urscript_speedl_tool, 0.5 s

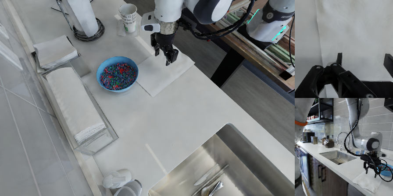R 66 525 460, 1 100 0, 63 0 -78, 70. Camera 739, 0 90 45, 100 0 0

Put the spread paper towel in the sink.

speedl(in_tool([-0.005, 0.002, 0.014, 0.00, 0.00, -0.03]), a=5)
rq_move(51)
